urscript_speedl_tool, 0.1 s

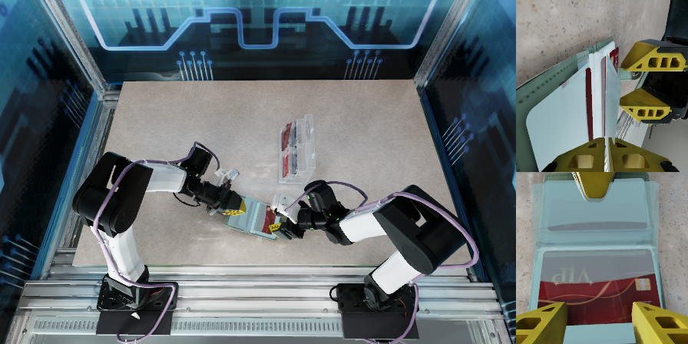R 41 904 377, -78 59 23, 26 -2 96, 41. L -53 882 397, 84 48 -24, 48 -88 -9, 3. Camera 933, -1 86 51, 100 1 0

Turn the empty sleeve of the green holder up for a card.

speedl(in_tool([0.020, 0.001, -0.012, 0.00, -0.02, 0.02]), a=5) # right
rq_move(141) # right
speedl(in_tool([-0.005, -0.014, 0.010, 0.00, 0.00, 0.00]), a=5) # left
rq_move(255) # left
